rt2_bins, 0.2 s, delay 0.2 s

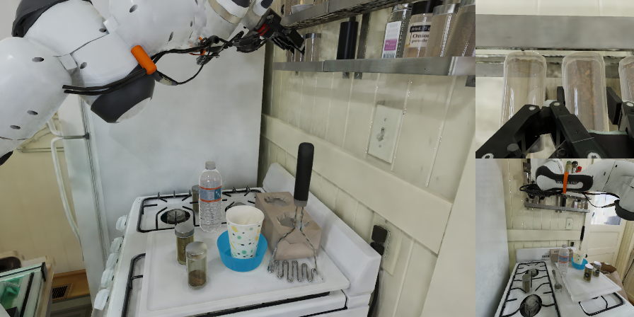R 854 189 556, 84 -16 -52, 18 98 -1, 42. Camera 266 -540 513, 44 84 -32, 89 -45 3

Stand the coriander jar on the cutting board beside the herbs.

0 121 129 130 122 98 129 248
